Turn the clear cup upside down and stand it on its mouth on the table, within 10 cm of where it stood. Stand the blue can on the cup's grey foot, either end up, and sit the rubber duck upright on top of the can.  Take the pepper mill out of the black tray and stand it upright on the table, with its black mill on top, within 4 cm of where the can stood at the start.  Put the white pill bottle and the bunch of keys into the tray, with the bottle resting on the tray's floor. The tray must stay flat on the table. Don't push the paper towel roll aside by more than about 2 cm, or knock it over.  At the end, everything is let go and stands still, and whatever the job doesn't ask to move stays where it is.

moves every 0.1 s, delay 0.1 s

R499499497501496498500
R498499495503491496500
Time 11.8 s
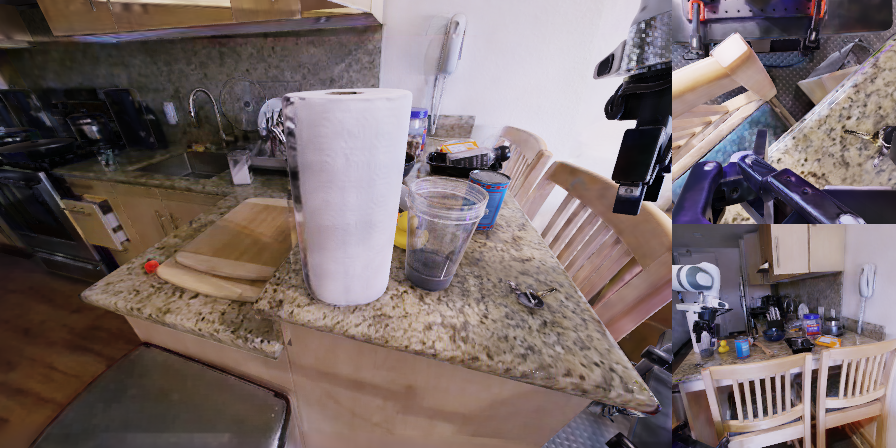C532 R599548317508597476414494449088e667455241

R497498491505485493500
R497497488507480490500
R497495487507477488500
R498494486507476488500
R499492486507475487500
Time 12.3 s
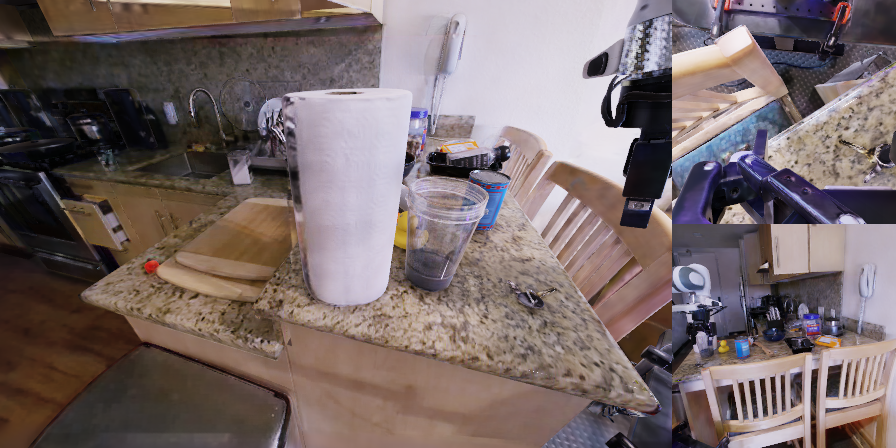C532 R597548313520597485426505433088e667455241

R500491487507475487500
R500490487507475487500
R500490487507476487500
R500489488507476487500
R500489488508476487500
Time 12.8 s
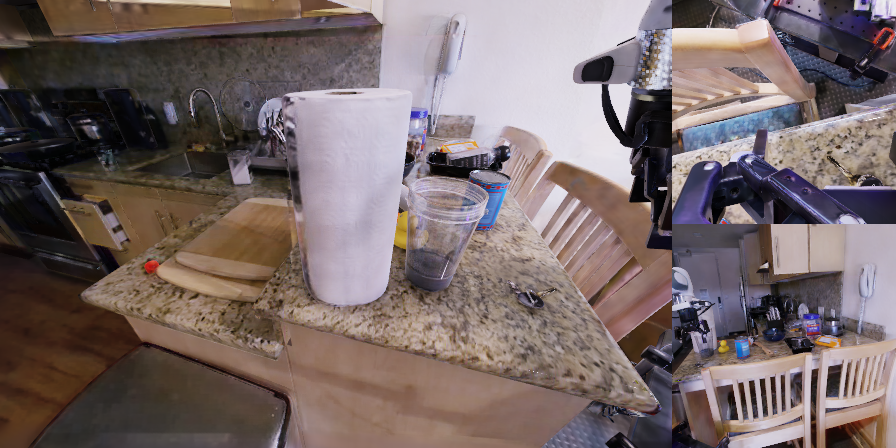C532 R595548308536593503452521415088e666455240

R500489488508476487500
R500490488508476487500
R501490488508476487500
R501491488508476487500
R501490489508476487500
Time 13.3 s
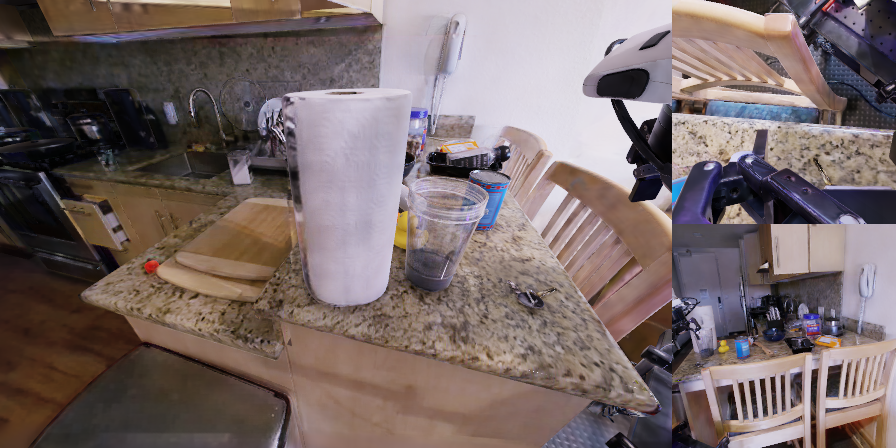C532 R592546303545586524483534408088e667456239

R500489490508476487500
R499488492508476487500
R499488494508476487500
R498487495508476487500
R497486496509476487500
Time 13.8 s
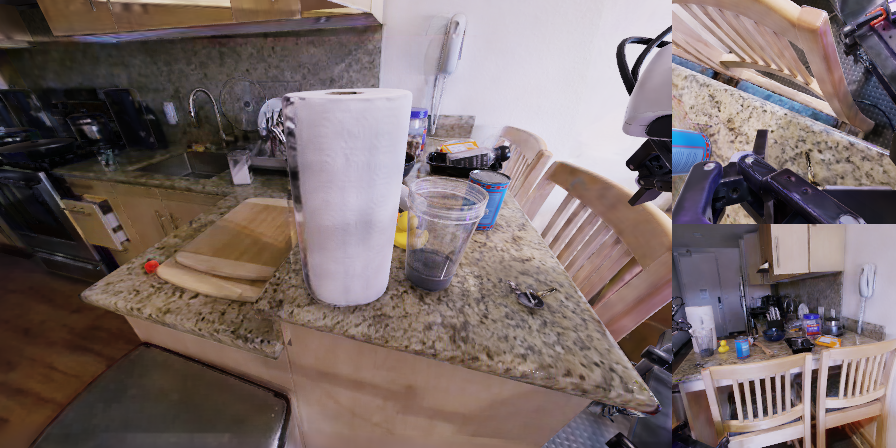C532 R589544299546576545517543411088e668456238

R495485498509476487500
R494485499509476487500
R492484500509476488500
R491484501509476488500
R489484503509475488500
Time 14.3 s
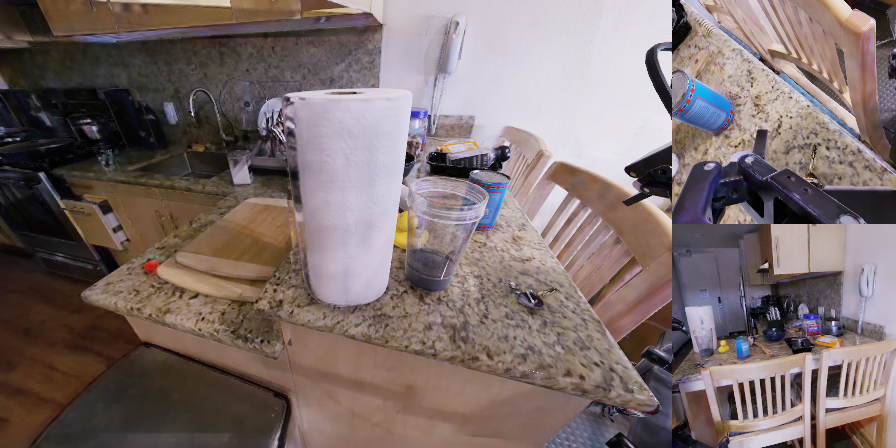C532 R584541297540564565548546425088e669456237

R487484504508475489500
R484485506508475489500
R483485507508475489500
R481486508508475489500
R481487508508475489500
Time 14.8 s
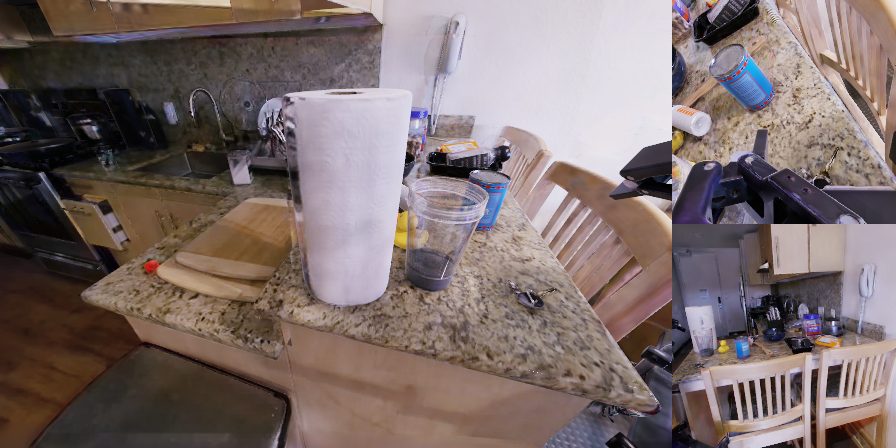C532 R579537298527552581574542448088e672457236

R480489508508475490500
R480491508508475490500
R480495508508476490500
R480497508507477490500
R480502508507478490500
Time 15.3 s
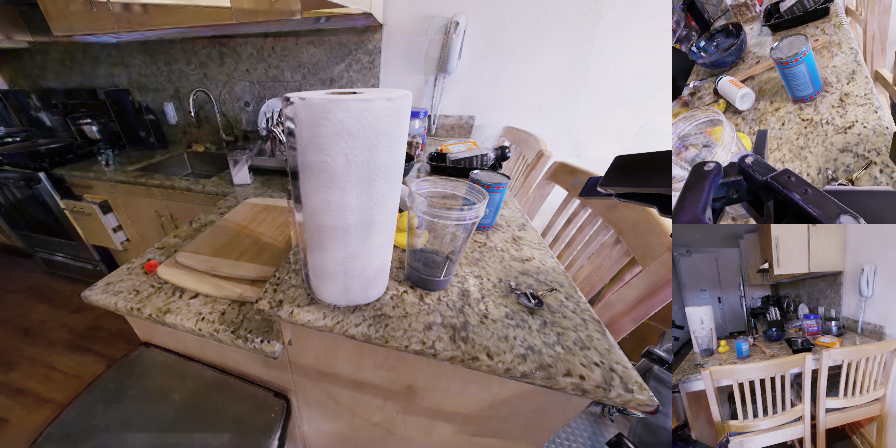C532 R570535301507542591591535477088e674458236

R479504508506478490500
R479509509506478490500
R479512509506479491500
R479516508505480491500
R478520508505481491500
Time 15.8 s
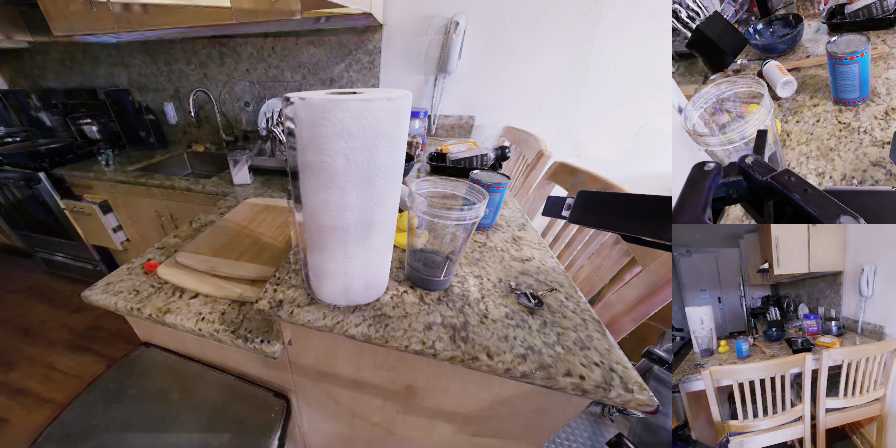C532 R562538303487534593597524505088e674458236

R476525509505482491500
R475529510504482491500
R474535510503483491500
R474538509503485492500
R481531508501490495500
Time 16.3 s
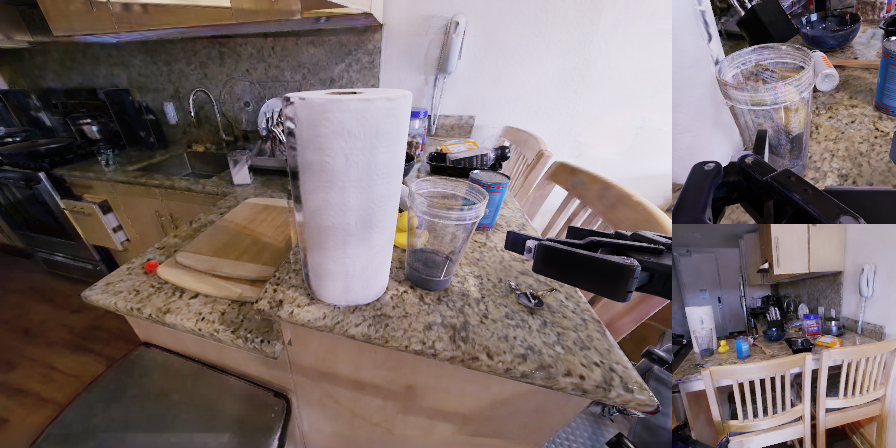C532 R553546305468529591595510530088e669456238

R482529506500491496500
R482525505500492497500
R481522504500492498500
R483520504499494498500
R485515503499496499500
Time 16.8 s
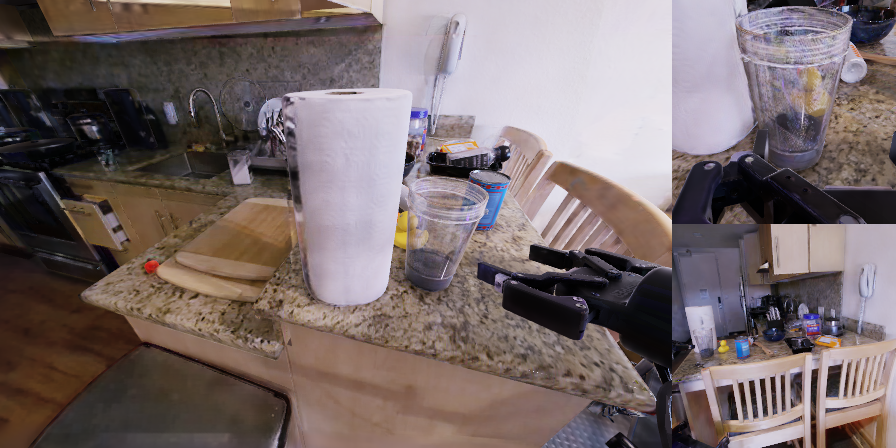C532 R549556307460528587591503541088e659454242

R486512503499496499500
R487510503499496500500
R488509504499497500500
R489509504499497500500
R489509504499497500500
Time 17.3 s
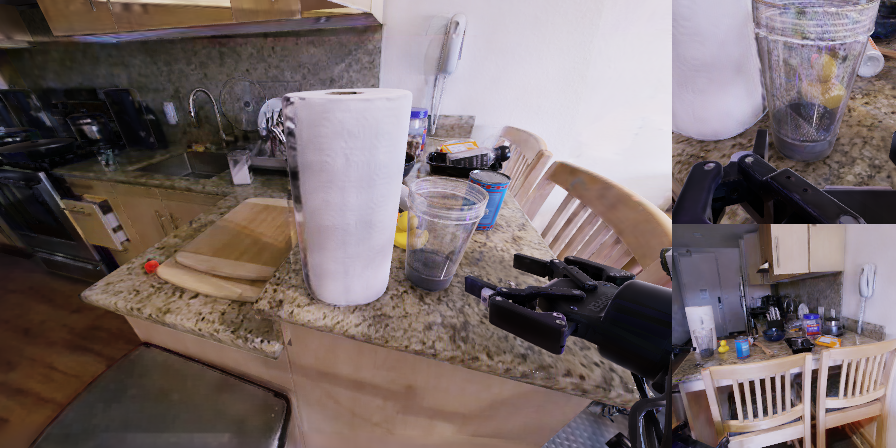C532 R546560307456528585589500546088e654454245

R489509504499497500500
R491507504
R492504503
R493502503
R494500503
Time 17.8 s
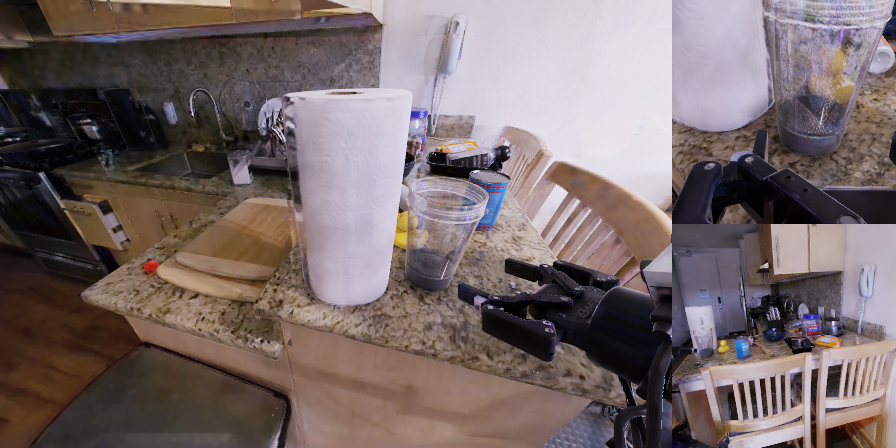C532 R545563307454529584588499548088e651454247

R494499503
R495499503
R496500503
R497501501
R498502500
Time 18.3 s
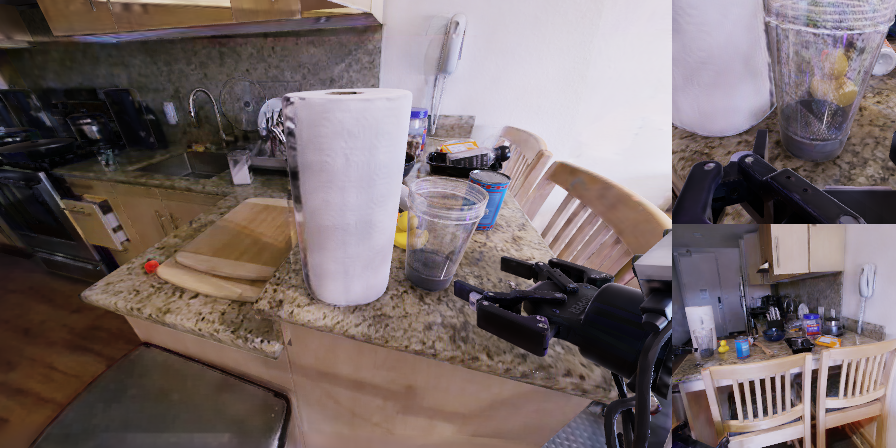C532 R544563308454528584588500548088e650454247

R499501499
hold
hold
hold
hold
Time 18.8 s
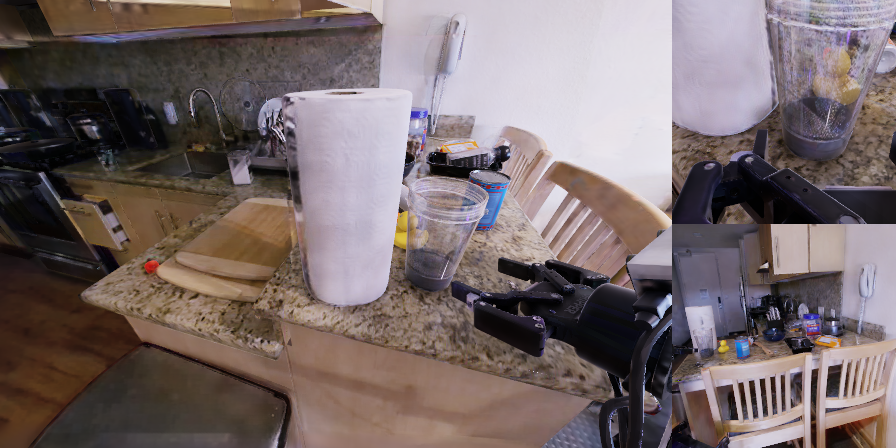C532 R543563308454529584588500548088e649454248

R499503504
R496507509
R493514516
R491521522
R489524526
R488525529
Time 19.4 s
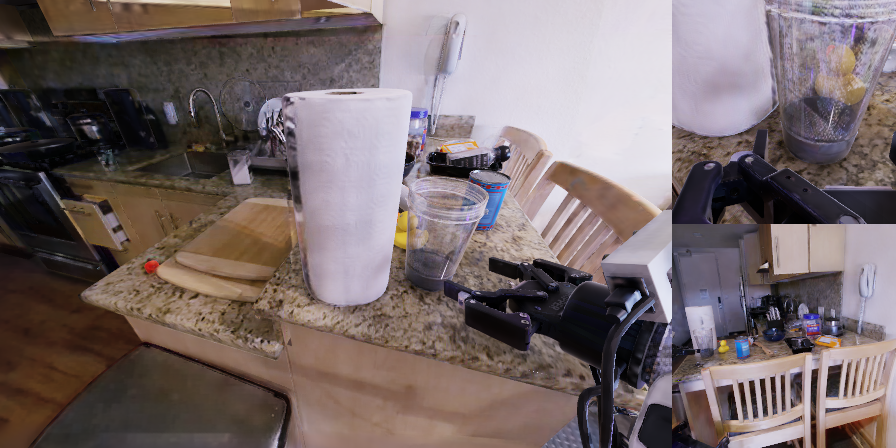C532 R542566312452529583587501550088e646454251

R487522529
R486519528
R486515526
R487512524
R488509521
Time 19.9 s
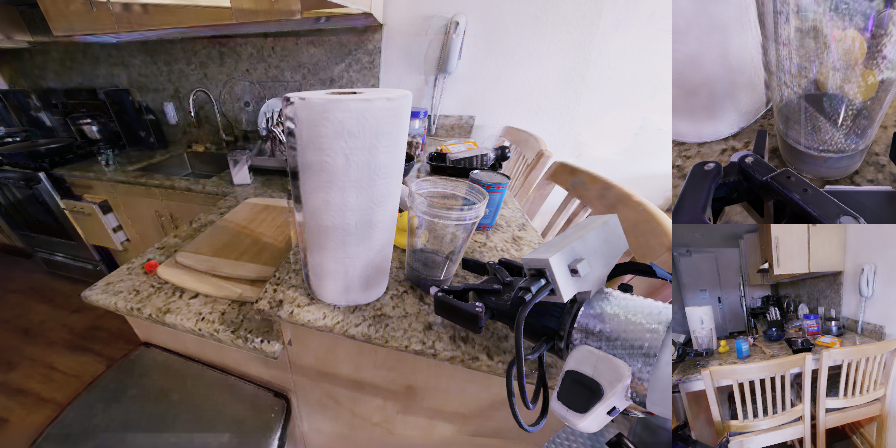C532 R537573321453531583587501549088e636456259

R490507519
R491505516
R493504514503501500500
R495503512503501500500
R496503510503501500500
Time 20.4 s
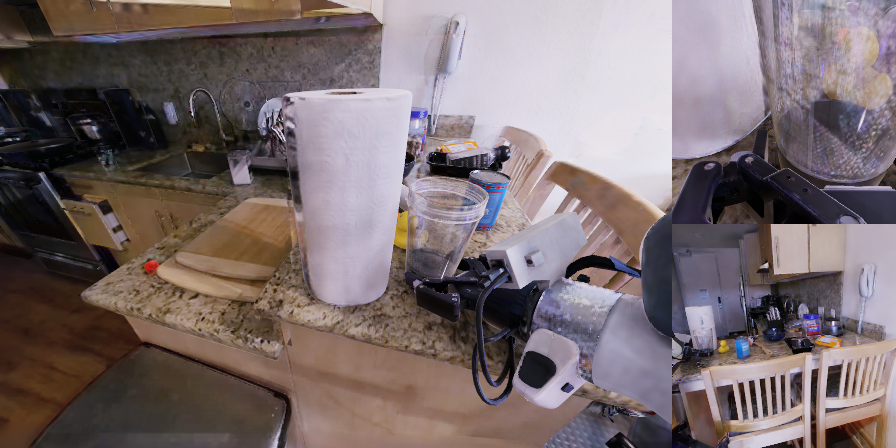C532 R534575326453531583587501549088e632458264

R498501508
R499500506
R500499504503501501500
R500499504503501501500
R500499503503501501460
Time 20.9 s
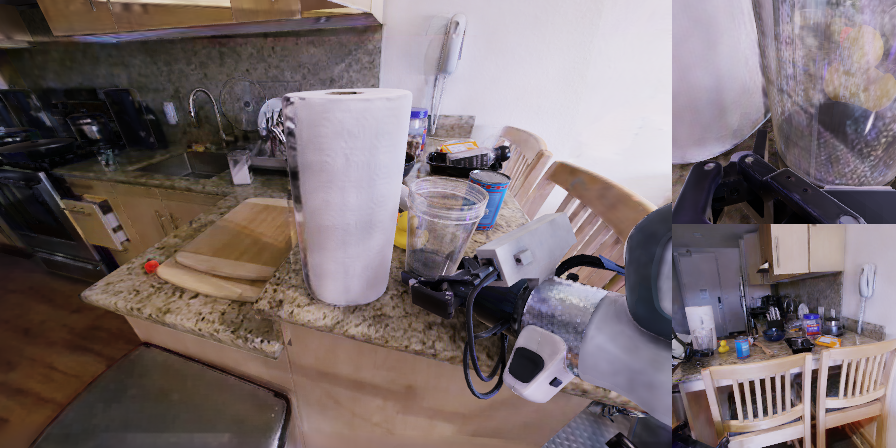C532 R533576328453531583587501549088e630458266

R500500502502501500460
R500500500501500500460
R499499499501500500460
R499500499500500500460
R499500499500500500460
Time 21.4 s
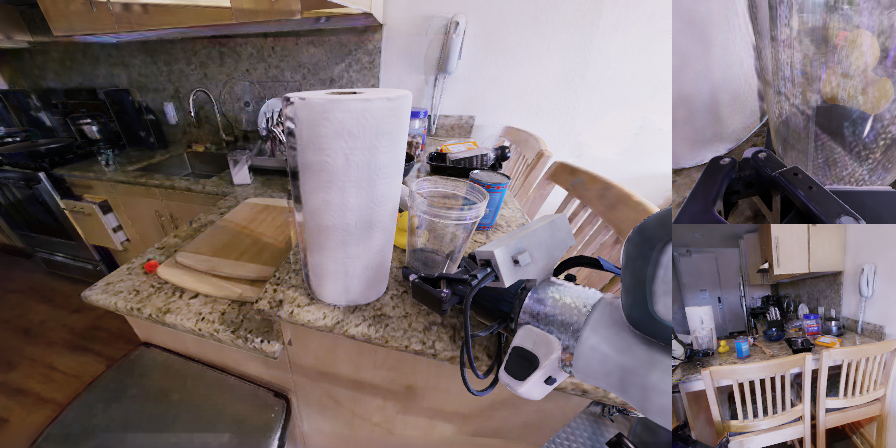C532 R534576328454529584588500548076e630459266

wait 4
R501494499
R502489498
R504476494500501501490
R507464490501501502490
R509452487503502506490
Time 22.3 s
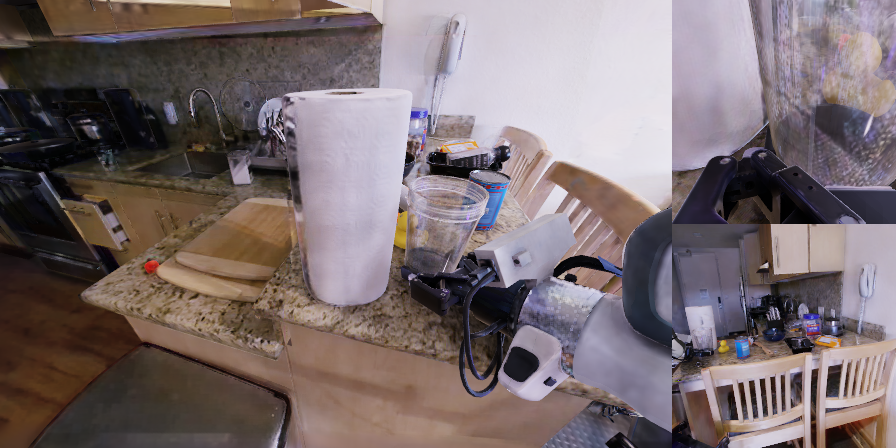C532 R533574328454528584588501548076e630458265

R512446484504503508490
R515444484507504512490
R518444485509506516490
R519445487511508520490
R519447488511509522490
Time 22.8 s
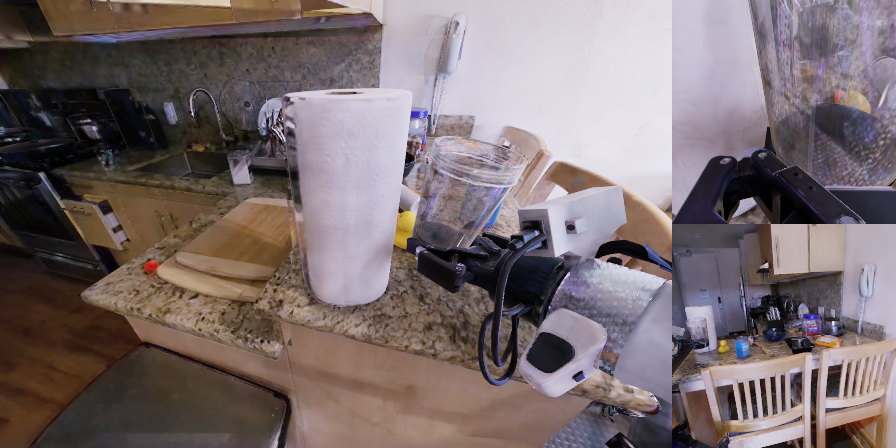C532 R533558324454516587589510545076e638456258

R518449488511509522490
R517449489511509522490
R516449490512509523490
R516449490512509523490
R514454491510508521490
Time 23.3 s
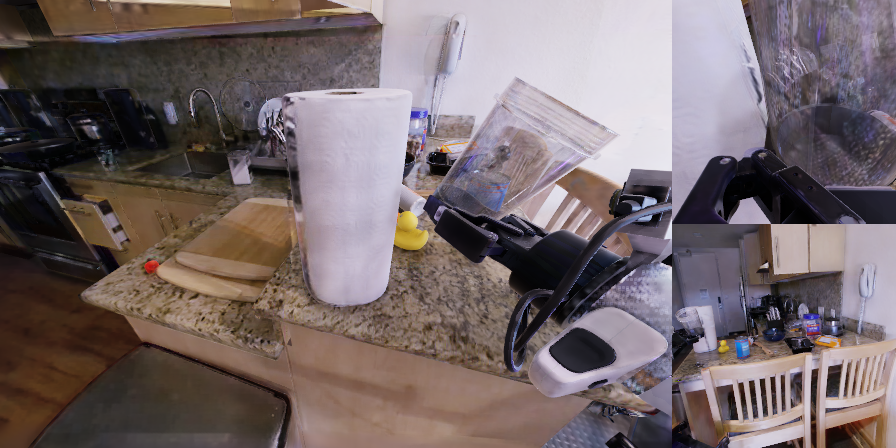C532 R536540320462491592587530539076e640455254

R512460492509508519490
R508473496506506513490
R506485498503505507490
R505494500501504503490
R505497501500503501490
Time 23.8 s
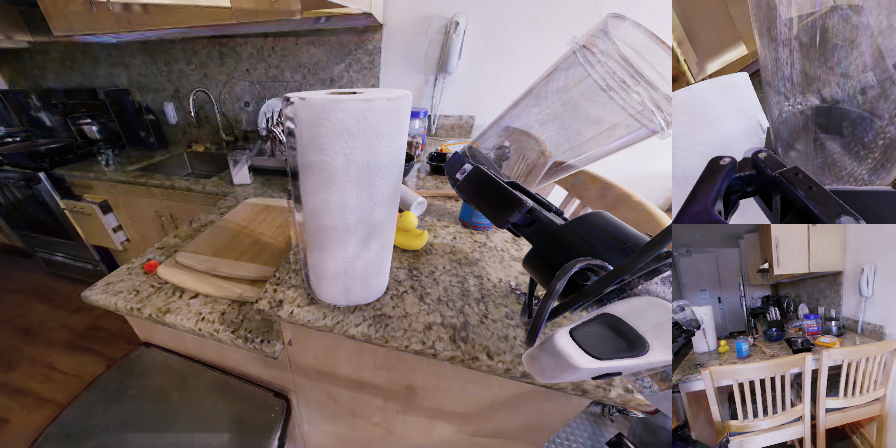C532 R538529318470476592583542538076e639455253

R505497500
R505497500
R504497500
R503497501
R502498501
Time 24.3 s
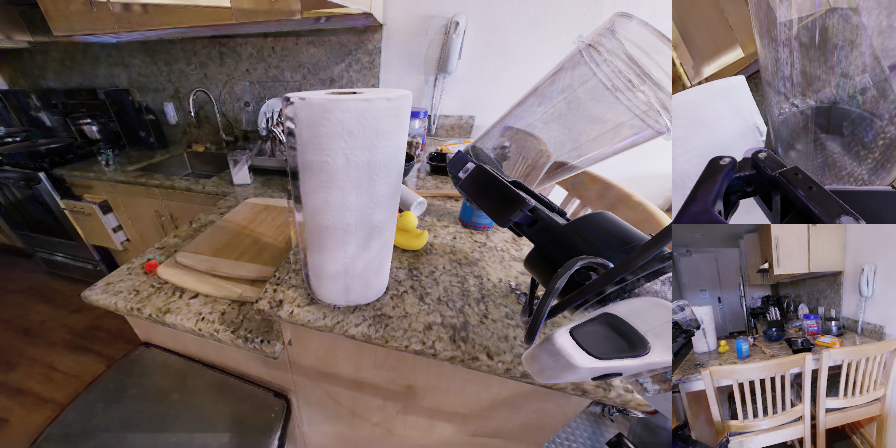C532 R539528318472476593583543536076e638455253

R501498502
R501499502
hold
hold
hold
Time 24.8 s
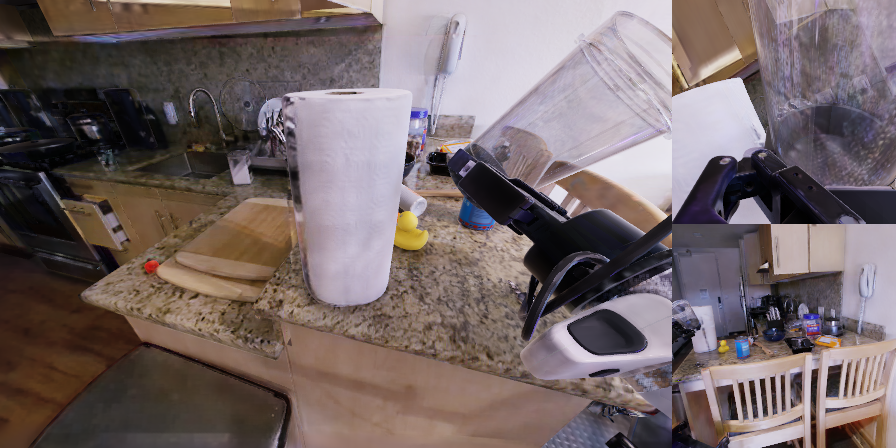C532 R539528318473476593583543535076e638455253

hold
R500499499496497513490
R500499500492493526490
R500499500486488545490
R501500500482485559490
R500500500480482567490
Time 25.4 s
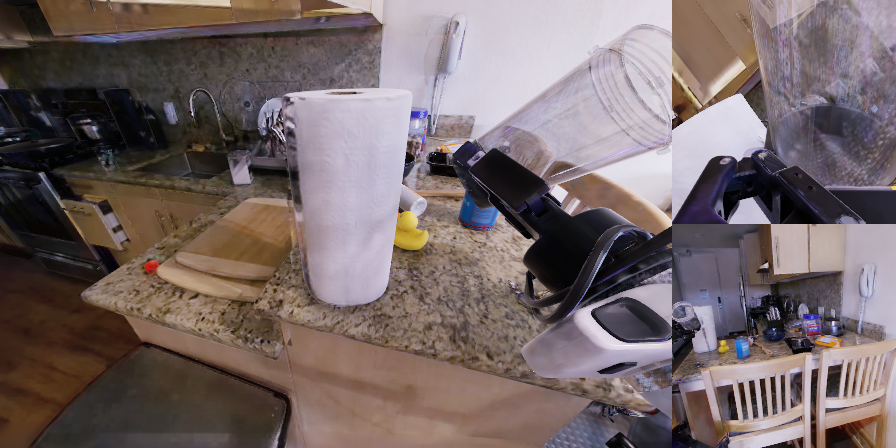C532 R539528318473476593565566536076e638455253

R500500500479482569490
R500500500484486552490
R499500499484485554490
R499500499483484559490
R499500499480481568490
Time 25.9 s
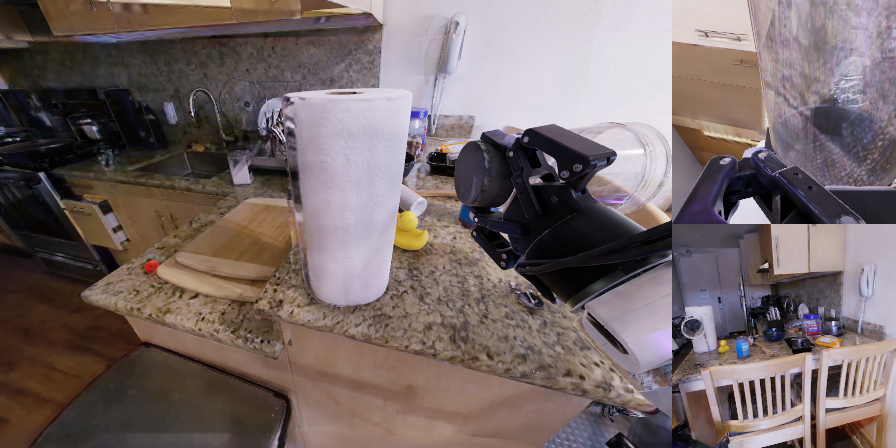C532 R539528318474477594495597523076e639455253

R499500499480481569490
R499499499485485553490
R499499499485485554490
R499498499484484559490
R499499499484484559490
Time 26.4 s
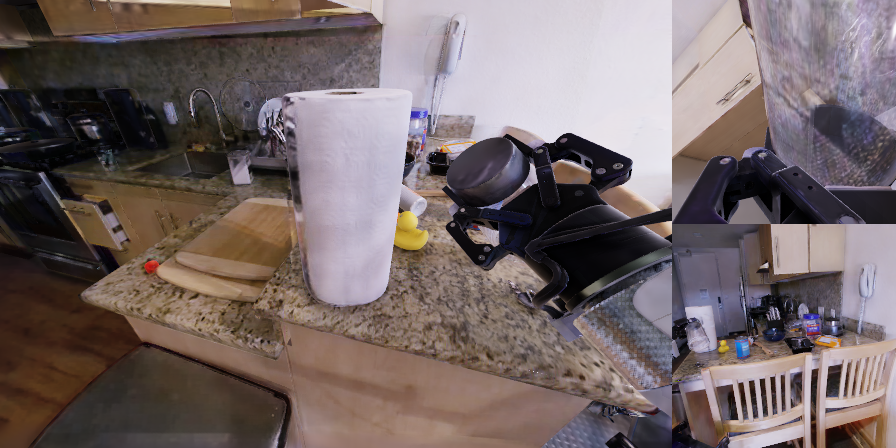C532 R539528318474477594426568496076e638455253

R499499499486485554490
R501508496491494541490
R503516493495502529490
R503528490496509522490
R500537489496511518490
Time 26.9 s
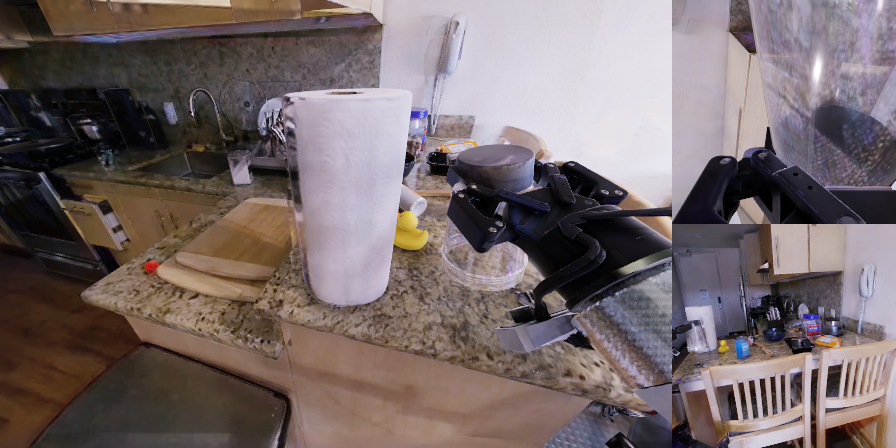C532 R541528318477475594403518481076e637456253

R497534492497509512490
R496533495498508508490
R497529497499507506490
R497522497499505505490
R497519496500503503490
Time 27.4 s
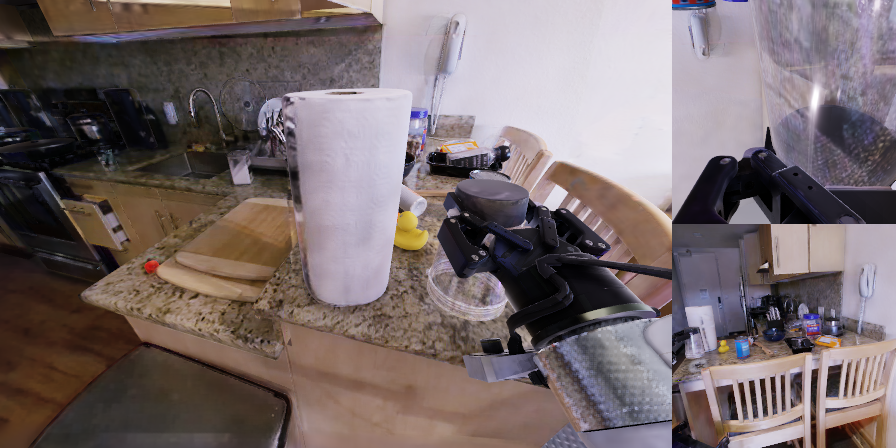C532 R542538316492477597400502492076e622461260

R497517496
R499513497
R499512497
R499510497
R499508497
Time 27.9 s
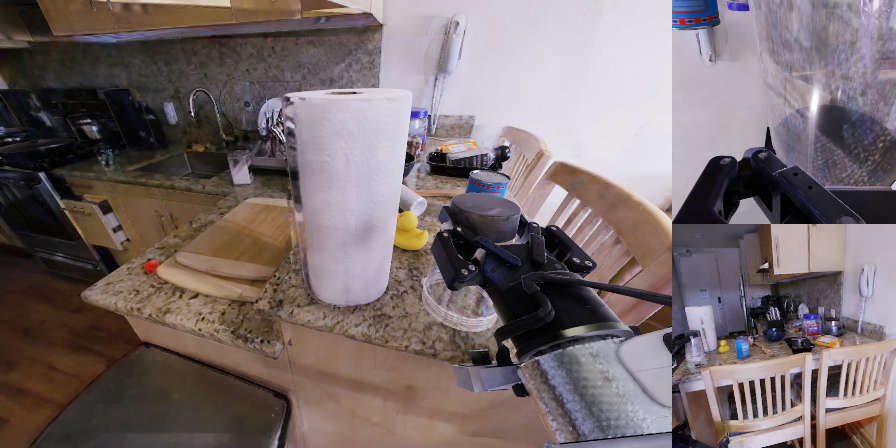C532 R542542316494477597400500494076e617464262

R499506497
R499505495501500501514
R500505492501500501512
R500504490501500501512
R500503490500500501508
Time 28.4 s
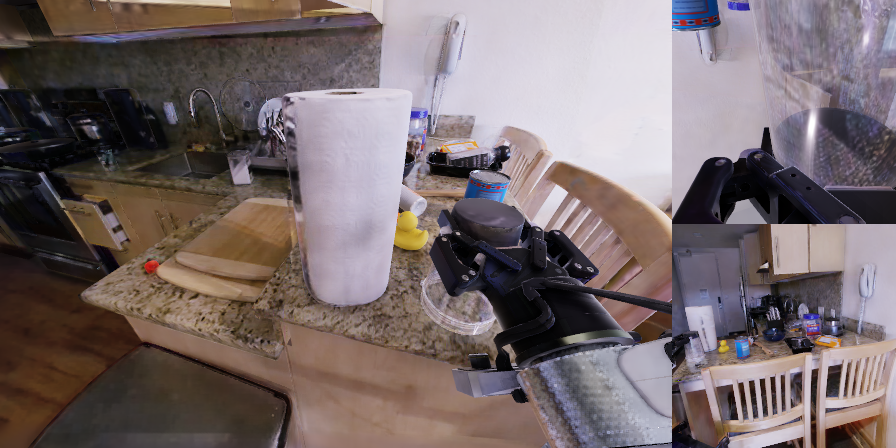C532 R542542314494477597400500494084e616465262

R500503493
R500503496
R501503498
R501503499
R501503499
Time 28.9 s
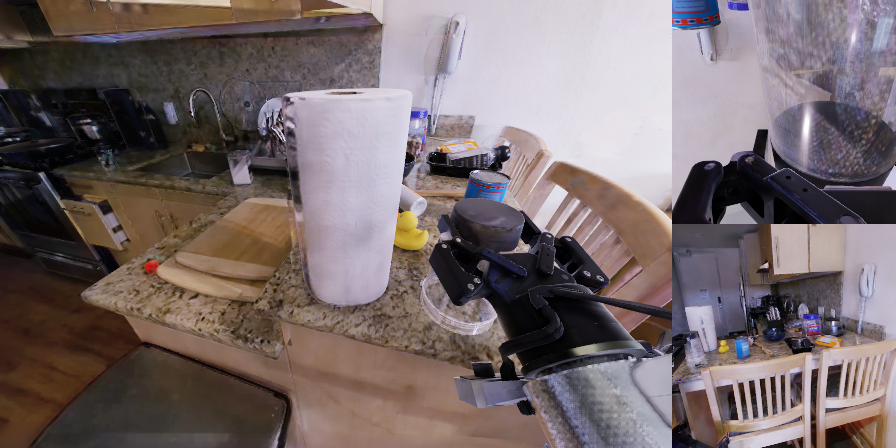C532 R541542313494477597400499494088e616465262

R501503499
R500503500
hold
hold
hold
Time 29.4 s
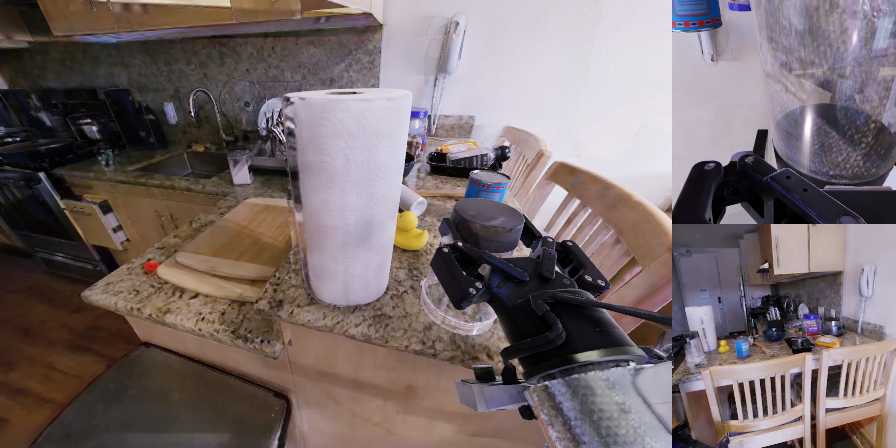C532 R542543312495477597400499494088e615465261

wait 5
R500491495
R501481491
R502468488498501500500
R505457487496501500500
R508451492492503501500
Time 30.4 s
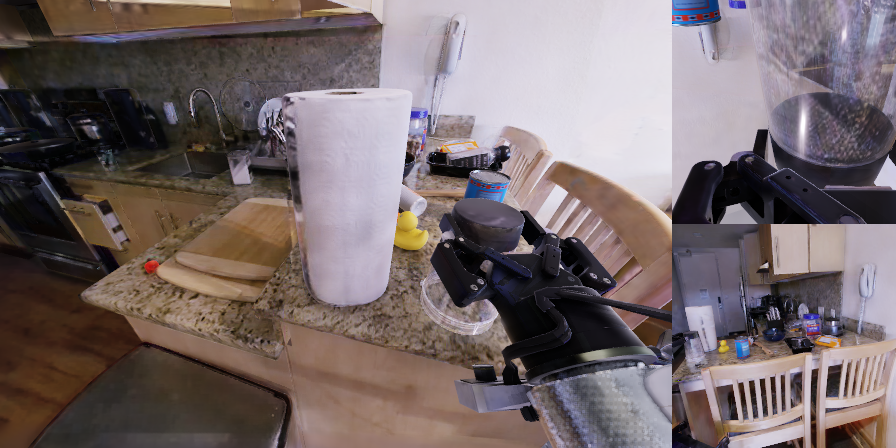C532 R541540311496476597400498495088e617464260

R509451499487503503500
R511456510482504504500
R513460519479504505500
R515465527477505506500
R516470531476506507500
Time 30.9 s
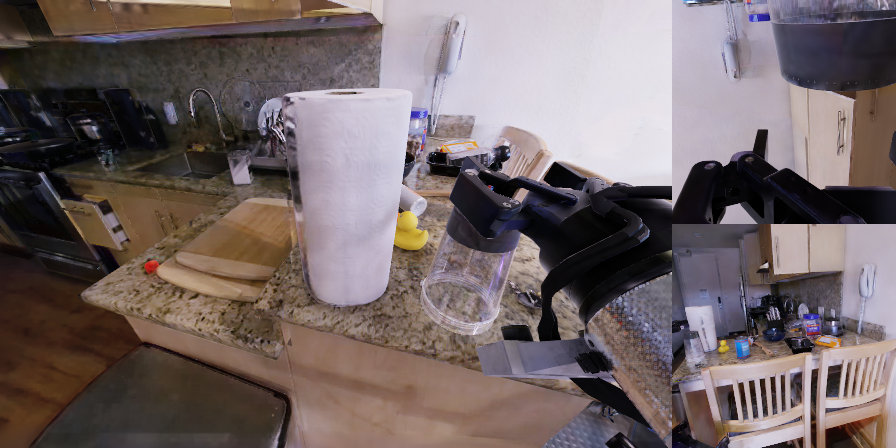C532 R544525312504493600400491504088e634457253

R516475532475506507500
R514480531475505507500
R513485531475505507500
R513489532475505507500
R513494532476505507500
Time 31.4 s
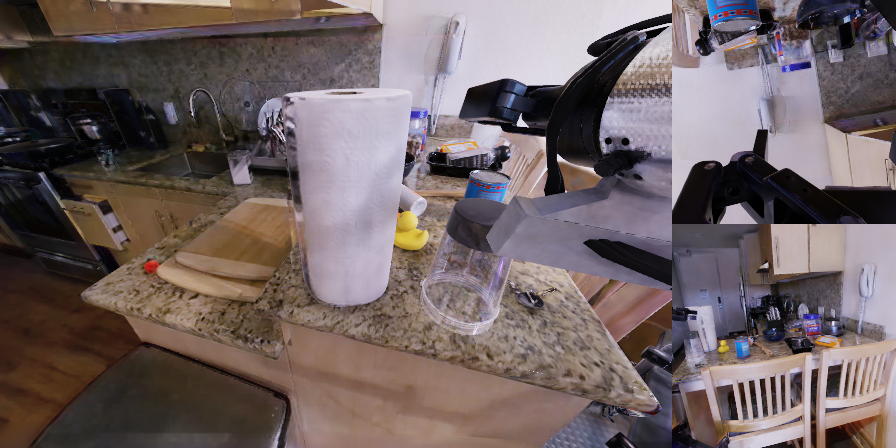C532 R550517323514524596403483519088e650454248

R512497533476505507500
R512502532476505508500
R511505532476505508500
R512509532476504508500
R512512532477504508500
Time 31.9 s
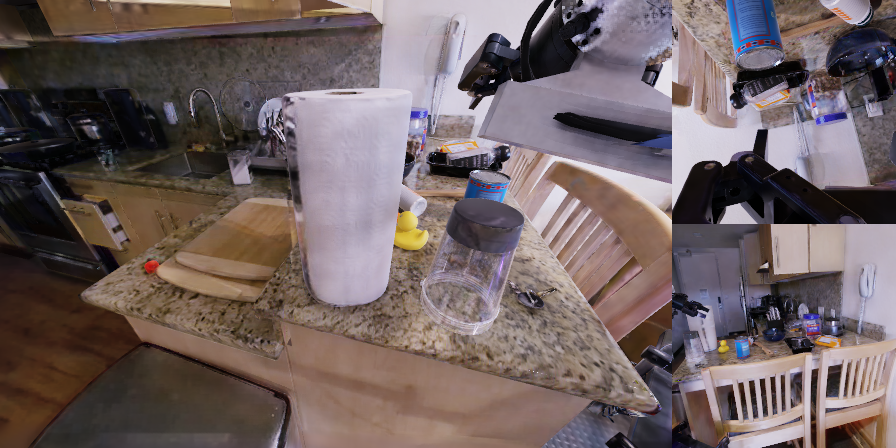C532 R556518335520553582408481535088e655454249

R513516532477504509500
R513519531477505509500
R514523531477505509500
R513525531477505509500
R512528532477505509500
